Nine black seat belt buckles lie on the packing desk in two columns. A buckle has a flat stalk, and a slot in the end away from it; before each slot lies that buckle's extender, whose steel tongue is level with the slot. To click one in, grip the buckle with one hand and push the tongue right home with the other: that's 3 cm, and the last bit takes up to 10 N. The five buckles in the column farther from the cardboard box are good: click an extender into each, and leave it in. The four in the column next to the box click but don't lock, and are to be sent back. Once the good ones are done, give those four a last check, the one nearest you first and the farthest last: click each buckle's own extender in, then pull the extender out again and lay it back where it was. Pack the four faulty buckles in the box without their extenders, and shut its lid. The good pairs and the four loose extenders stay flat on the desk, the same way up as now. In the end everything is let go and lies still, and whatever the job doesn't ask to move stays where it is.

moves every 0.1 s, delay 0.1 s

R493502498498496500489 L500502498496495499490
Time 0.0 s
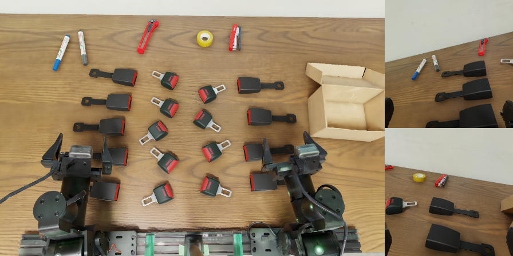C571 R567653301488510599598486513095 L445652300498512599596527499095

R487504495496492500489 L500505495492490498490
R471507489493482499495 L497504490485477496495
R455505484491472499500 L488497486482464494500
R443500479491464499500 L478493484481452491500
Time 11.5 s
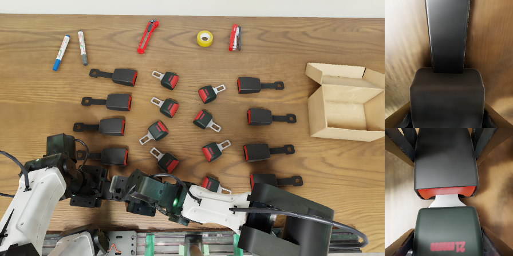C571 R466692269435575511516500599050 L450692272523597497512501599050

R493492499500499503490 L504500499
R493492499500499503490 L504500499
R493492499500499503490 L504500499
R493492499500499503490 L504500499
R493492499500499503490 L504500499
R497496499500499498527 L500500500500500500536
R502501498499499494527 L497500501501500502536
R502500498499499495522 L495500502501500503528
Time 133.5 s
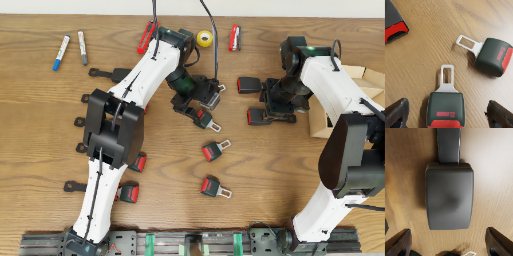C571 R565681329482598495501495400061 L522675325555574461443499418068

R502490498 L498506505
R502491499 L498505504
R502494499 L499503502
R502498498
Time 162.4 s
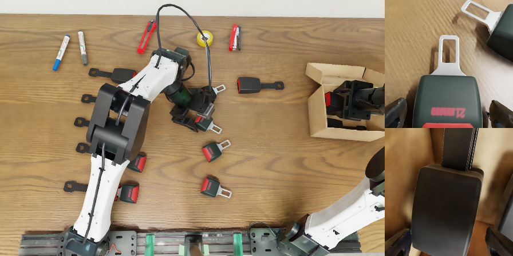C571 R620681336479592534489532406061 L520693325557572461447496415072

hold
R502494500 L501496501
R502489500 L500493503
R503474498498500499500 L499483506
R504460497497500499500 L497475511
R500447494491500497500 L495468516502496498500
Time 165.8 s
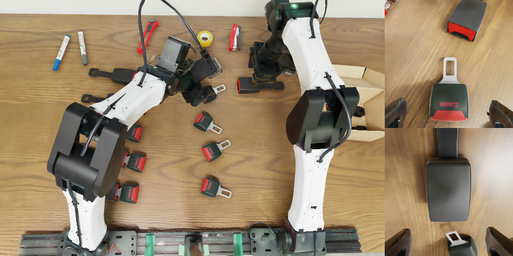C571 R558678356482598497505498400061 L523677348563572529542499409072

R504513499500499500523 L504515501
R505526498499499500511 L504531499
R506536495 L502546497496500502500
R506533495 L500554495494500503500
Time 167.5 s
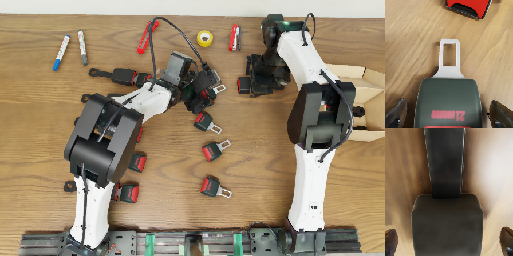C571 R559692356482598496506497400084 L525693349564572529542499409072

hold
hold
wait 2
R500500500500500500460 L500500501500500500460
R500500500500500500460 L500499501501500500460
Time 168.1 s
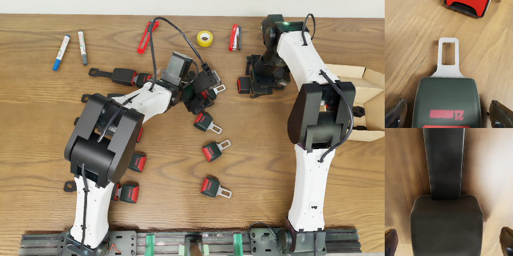C571 R560693356482598496506497400074 L525693348563572529542499409062

R500500500500500500460 L500499501501500500460
R500500500500500500460 L500499501501500500460
R500500500500500500460 L500499501501500500460
R500500500500500500460
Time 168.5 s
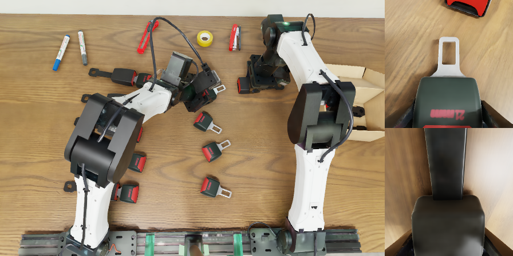C571 R560693356482598496506497400049 L525693348563572528542499409051

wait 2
L501498503500504500490
L502497505500507500490
L505495511501517500490
L508494515501526498490
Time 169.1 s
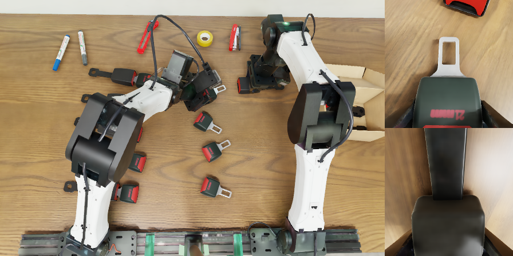C571 R560693356482598496506497400049 L525693349563574525539498408051

L511496518503530497490
L512497519504531495490
L514498512505522495490
L516498507506514495490
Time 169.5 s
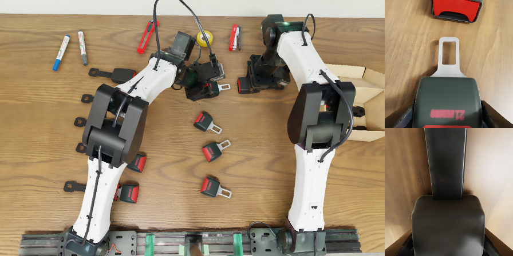C571 R560693356482598496506497400049 L528693353566575507517494402051

L512498502503508496490
L509498501501504497490
L507498500501503497490
L506498499500503498490
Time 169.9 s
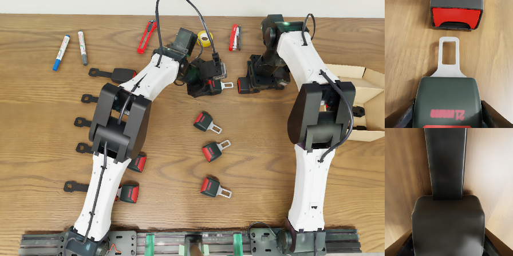C571 R560693356482598496506497400049 L530693356568573504508499400051

L506498499500503498490
L505498499500502498490
L504498499500502498490
L504498499500502498490
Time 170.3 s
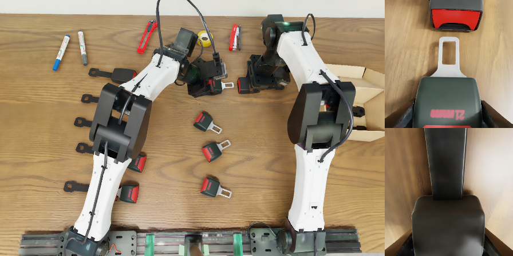C571 R560693356482598496506497400049 L531693356568573504507499400051

L504498499
L504497499
L502498499
L501498499
L501498500
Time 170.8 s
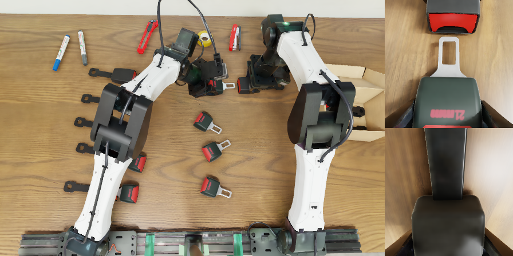C571 R560693356482598496506497400049 L532693355569572503506499400051

L500498500
L500498500
L500498501
L500498501
L500498501
L500498501
L500498501
L500498501
L503498501
L506498501
L508499500
L509501500500500499490
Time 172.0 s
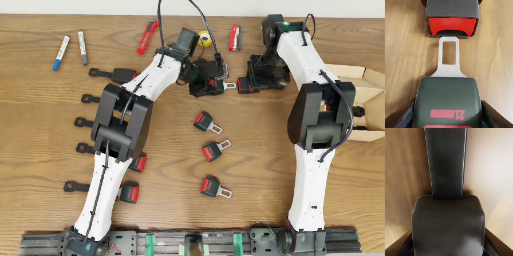C571 R560693356482598496506497400049 L533692355570572503505499400051

L514501500499500498490
L518500501
L521499501500499497490
L521499501500499496490
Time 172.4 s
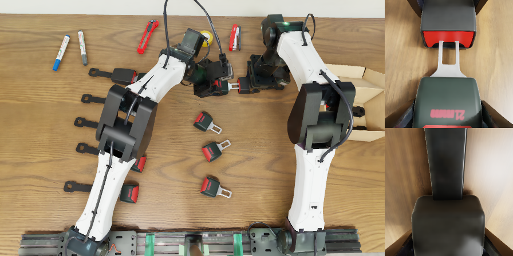C571 R560693356482598496506497400049 L537693355571571502504499400051

R495499499500499501490 L520497500499500496490
R491499499500499503490 L519496500499500496490
R491499499 L517496498500501497490
R491499499 L515496496500501497490
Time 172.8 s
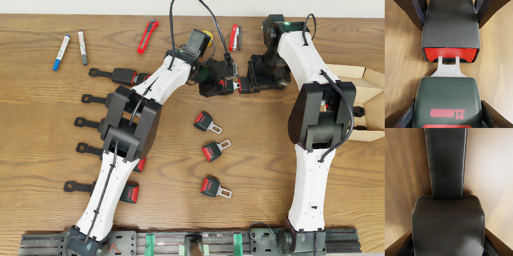C571 R560693356482598497506498400049 L541693356572569503505499400051

R492499498 L513496496500502497490
R491499498 L513496496500502497490
R491499498 L513496496500502497490
R491499498 L513496496500502497490
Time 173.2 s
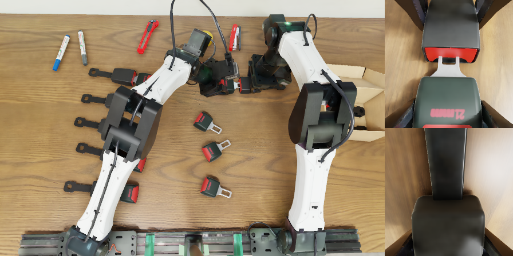C571 R561693356482598497505498400049 L541693356572569503505499400051

R491499498 L512496495
R490499498 L511496495
R489499498 L510496495
R489499498 L509496495
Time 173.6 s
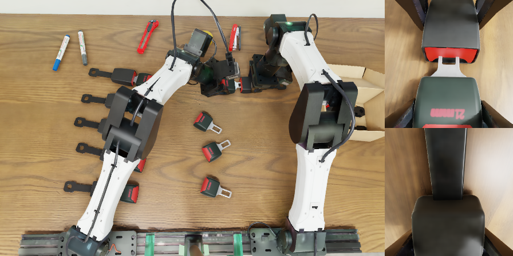C571 R561693356482598497505498400049 L542693356572569503505499400051

R489499498 L508496495
R489499498 L508496495
R489500498 L508496495
R489499498 L508497495
R489499498 L508496495
R489500498 L508497495
R489499498 L508496495
R489499497 L508496495
R489499498 L508497495
R488499497499498503490 L509496493500502497490
R487499497499498503490 L510495491500502496490
R486499497499498503490 L509496491500502496490
R484499497499498504490 L507496491499502497490
R483499497499498504490 L505496491499502498490
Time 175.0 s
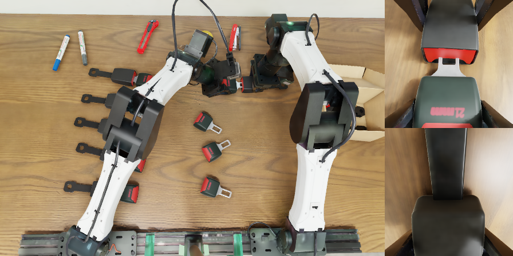C571 R562692357484599498504498400049 L543693356574568503505499400051

R483500496499497504490 L504496491
R483499496499497504490 L502496492
R483500496499498504490 L501496492499503499490
R485499497499498503490 L500496492
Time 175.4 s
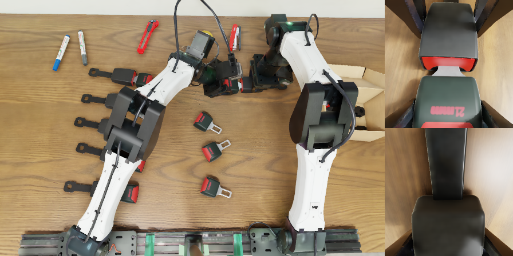C571 R562692357483599498505498400049 L544693356574567504505500400051

R486499497499498503490 L500496492
R486500497499498503490 L500496492
R486499498499498504490 L500496494
R487499499500498504490 L501496495
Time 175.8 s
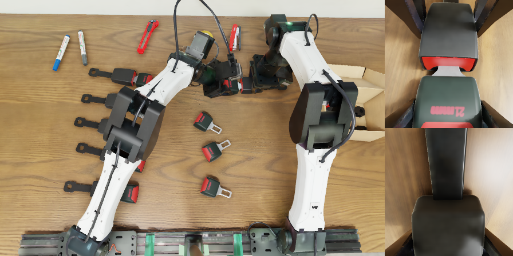C571 R562692356483598497505497400049 L544693355574567503505499400051

R487499500500498503490 L501496495
R487499500500498503490 L501496496
R487499501500498503490 L501496497
R488499502501499503490 L502496498
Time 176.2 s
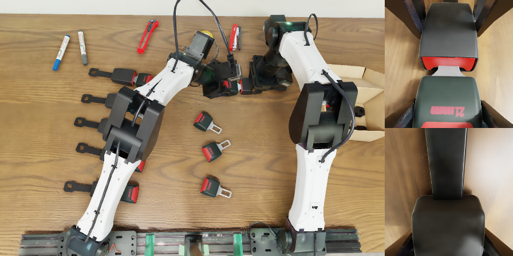C571 R561692355483598495505496400049 L544693355574567502504498400051

R488499503502499503490 L503497499
R488499503502499503490 L503497499
R488499503501499503490 L502497499
R488499503501499503490 L502497499
R488499503502499503490 L503497499
R488499503502499503490 L502497499
R489500503501499503490 L502497499
R488499503501499503490 L502497499
R488499503502499503490 L502497499
R499500504502500500490 L492500504500498501490
R509501505502501497490 L482504509500496504490
R508501505502501497490 L473504508500497504490
R507501505502501497490 L464503508500497503490
R508501505502501497490 L459501507500497502490
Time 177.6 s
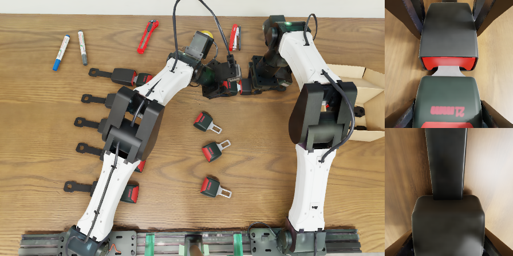C571 R560692354482598494506495400049 L543693354574567502503499400051

R500500500500500500490 L500500500500500500490
R500500500500500500490 L500500500500500500490
R504500501
R505500502
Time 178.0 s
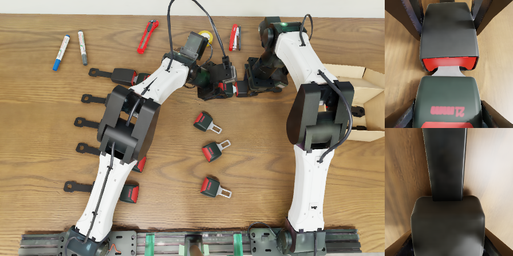C571 R557692353480598492508493401049 L540693353574567500502498400051

R505500502
R521502510503503494490 L478503509500496502490
R536504517506506489490 L457505516501493503490
R535504516505505489490 L458505515501494503490
R533504515505505490490 L465504515501494503490
R532504515505505490490 L473504519503494504490
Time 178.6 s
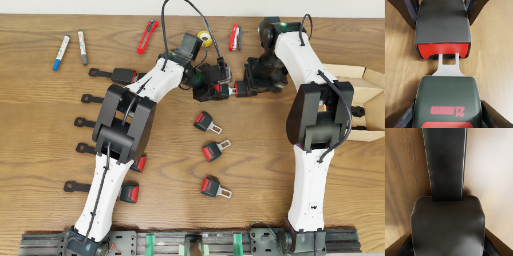C571 R557692353479598492508493401049 L536693351574567498502495400051

R532504514505505490490 L476504519503493505490
R532504514505505490490 L476504519503493505490
R532504514505505490490 L476504519503493505490
R532504513504505490490 L480504517503494505490
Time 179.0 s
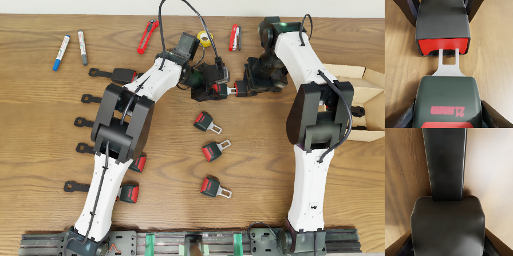C571 R557692353479598493508494400049 L535693352575566498501495400051

R531504510503505490490 L484504514503494505490
R529503506501505490490 L488504511502495505490
R525503504500504491490 L491504510502495504490
R520503502500503492490 L493504508501496503490
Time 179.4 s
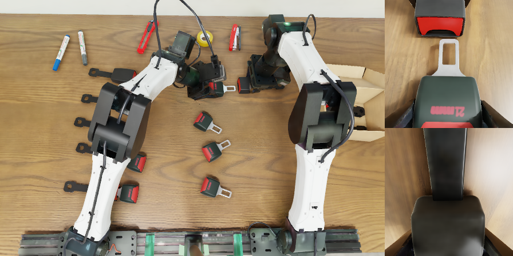C571 R560693356481598497506498400049 L532693353574567500503496400051

R514503500500502494490 L495504506501497503490
R510504499499501494490 L497504503
R510503499499500495490 L498503502
R510504499499500495490 L499503501
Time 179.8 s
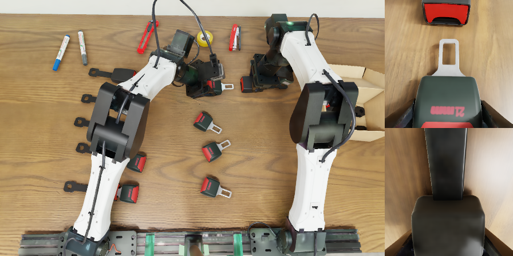C571 R562692357483599498504498400049 L530693355573569503505499400051

R509503499499500495490 L499503501
R509503499499500495490 L499503501
R508504499499500496490 L499503501
R506504499499500497490 L499503501
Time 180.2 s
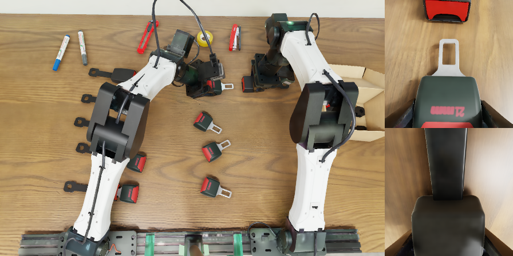C571 R563692357486599498504499400049 L530693355572569503506498400051

R504504499 L499503501
R503504498 L499503501
R502504498 L500503500
R502504498 L500502500
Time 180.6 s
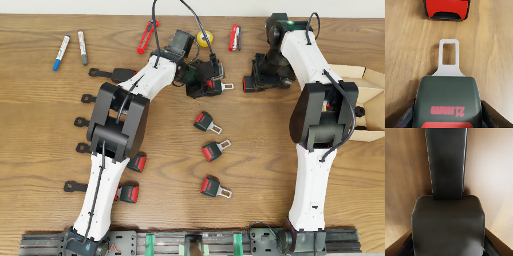C571 R564692357487599498504498400049 L530693355572569503506498400051

R502504498 L500502500
R502504498 L500502500
R502504498 L500502500
R502504498 L500502500
R502504498 L500502500
R502504498
R502504498 L500502500
R502495498 L498500497500495500490
R502486498 L496499495500490500490
R502465499 L490498483497480501490
R499444499502500502490 L486498476496472502490
R496420503510499506490 L487499475494472502490
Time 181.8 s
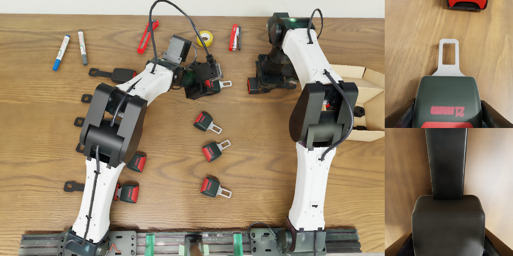C571 R569691354494599491502491400049 L528693355572568517520503402051

R490401509519498509490 L492501478493477501490
R502400497520499511490 L498501484494486500490
R515396489521500512490 L500501487495493500490
R532415476516501512490 L502500489496498500490
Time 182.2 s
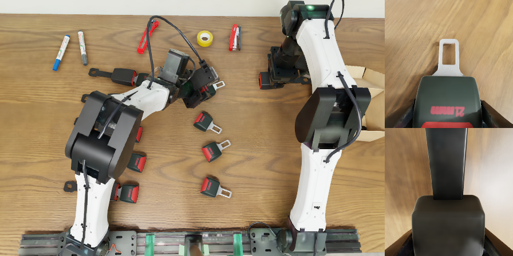C571 R574680354497600493500493400049 L524693352565569531541502409051

R541441465509501512490 L503500489
R548465458504500511490 L504500489
R546473459503499511490 L504499489
R540471462505498512490 L504500489
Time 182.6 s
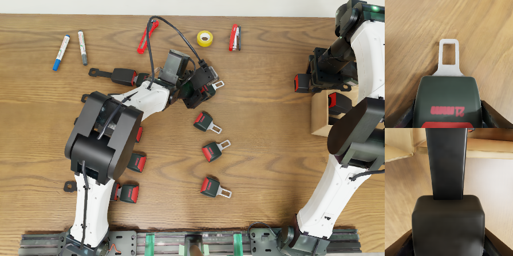C571 R596667344494600498491497400049 L524693352564570532545500411051

R538465466508497511490 L503500491
R530469472508498509490 L503500494
R518472481508497508490 L503500495
R497473493509495506490 L503500496
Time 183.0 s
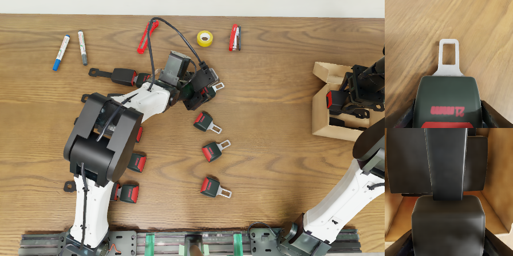C571 R619667328488599493485491402049 L524693350564571531545500410051

R483473504510494507490 L503500497
R477473509511495507490 L502500498
R475473511511496507490 L502500499
R475473511512496507490
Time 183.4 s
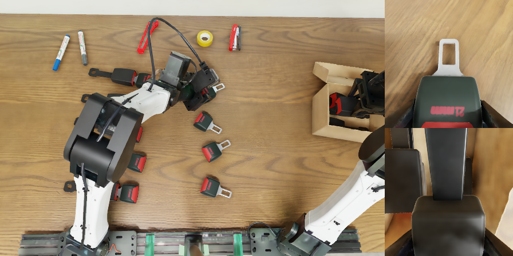C571 R623667325488599491486489402049 L524693350564571531544499410051

R475473511512496507490
R477473510511497507490
R479475509510498506490
R483481508508499505490
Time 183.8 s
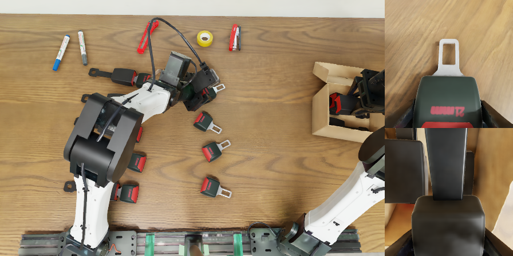C571 R621665326487599493489491401049 L524693349564570530543499410051

R489488507506500504490
R494495504503500503490
R497499503
hold
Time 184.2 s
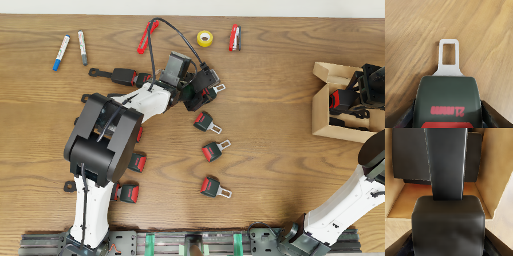C571 R617660327483599499490498401049 L525693349565570530543499410051

hold
L499500502
hold
R502500501
hold
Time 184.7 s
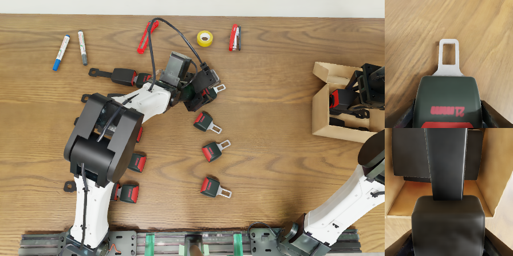C571 R617660328482598500490498401049 L525693349565570530543499410051

R501502500
R501502500
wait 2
R505503501500502500490
R509505503500503501490
R518512502499505502490
R525520501497507504490
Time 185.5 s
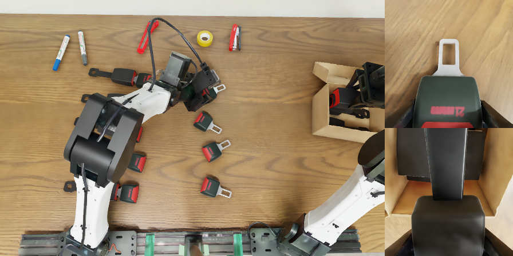C571 R617659329483599502490500401049 L525693349565570530543499410051

R519536488490506506490
R510545477485504507490
R502546476484502507490
R500548479484501506490
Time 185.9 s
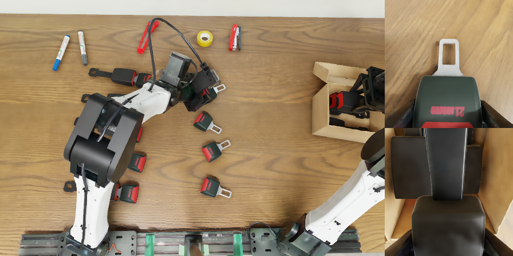C571 R622665327480598497485494401049 L525693349565570530543499410051

R501546483486500505490
R501542485487500505490
R502533488489500504490
R503527490491501503490
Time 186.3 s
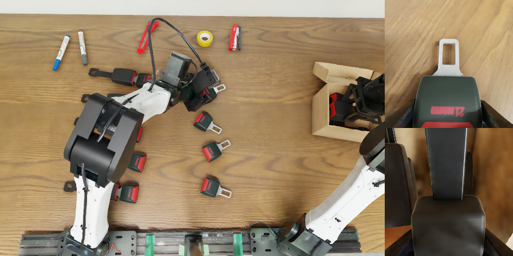C571 R621674324475596487486483402049 L525693349565570530543499410051

R503520492494501502490
R503515493495501501490
R503513493496501501490
R503513493496501501490
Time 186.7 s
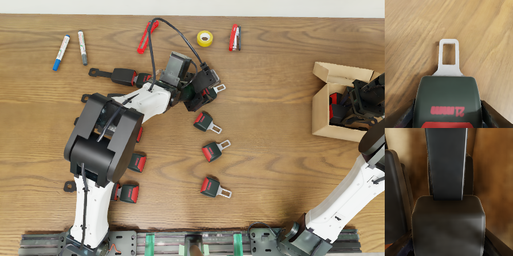C571 R621677324474595484487480403049 L525693349565570530543499410051

R503513493496501501490
R503513493496501501490
R503513493495501501490
R502511493496501501490
R502507494497501501490
R501502497
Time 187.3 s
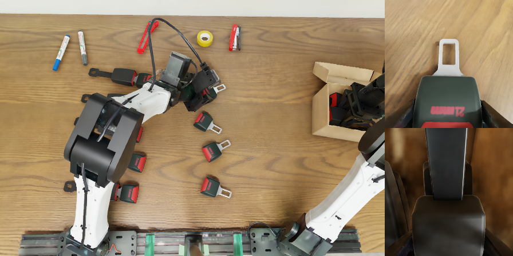C571 R621680322474595481487477404049 L525693349565570530543499410051

hold
hold
hold
R499500500500500500514 L500500500501500500517
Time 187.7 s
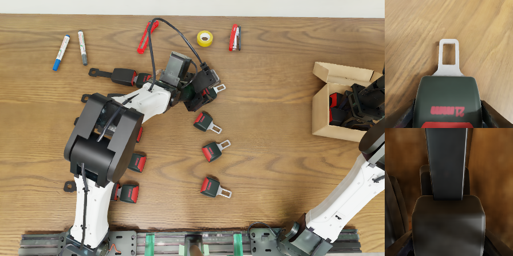C571 R622680322474594481486477404049 L525693349565570530543499410051

R499500500500500500513 L500500500500500500517
R499500500500500500512 L500500500500500500515
L499500499
hold
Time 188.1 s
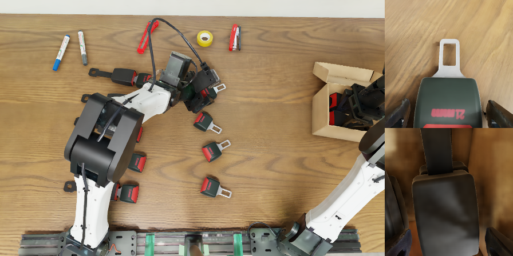C571 R622680322474594481486477404061 L525693349565570530543499410067

hold
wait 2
R500496501501500500500 L497495499
R500492503502500500500 L495489500
R501482507506500499500 L491473497
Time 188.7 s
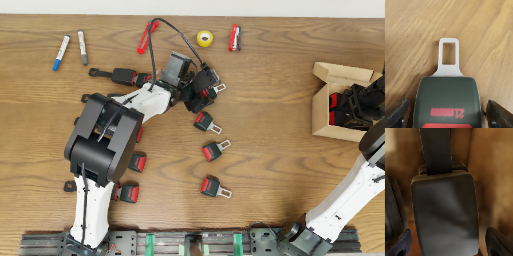C571 R622680322473594481486476404061 L525693349565570530543499410067

R502472511509500498500 L487454498
R502455517516499495500 L473442489504493497500
R502438523522499491500 L463435483508487495500
R502437523523499490500 L451443470507481496500
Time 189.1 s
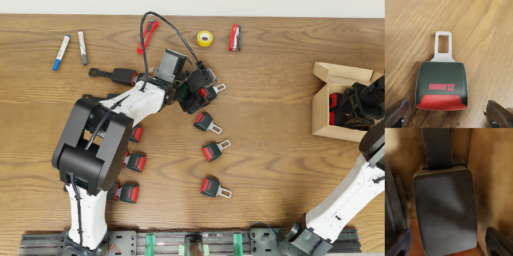C571 R622677322474595483486479403061 L520685345564571529544497410067

R501444521521499490500 L444456465504476497500
R500463515514499494500 L441466463502474498500
R498477510509499497500 L441469465501473498500
R497484509506499498500 L452475474502477498500
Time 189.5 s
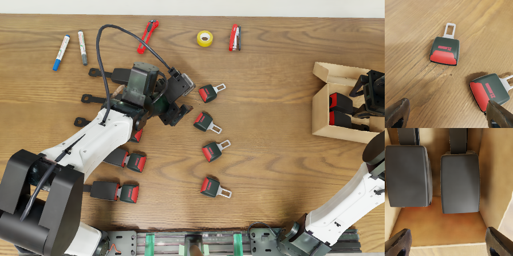C571 R623665326482598498485495401061 L504670332559567545560500420067

R497484508506499498500 L463482482501481498500
R497484508506499498500 L476495490499487499500
R497484508506499498500 L483502494498491500500
R497484508506499499500 L488503496498493501500
